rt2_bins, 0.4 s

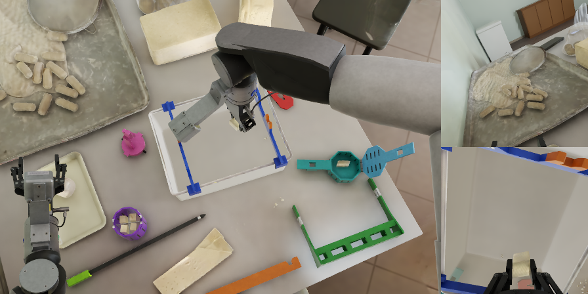R 499 -145 102, 0 -6 -100, 99 14 -1, 23. L 559 269 122, 94 -8 -33, -20 -92 -34, 59. Camera 181 27 968, 30 -12 -94, -38 -93 0

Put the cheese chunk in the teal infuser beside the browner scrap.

0 119 118 166 130 128 119 187 149 122 141 121 85 137 74
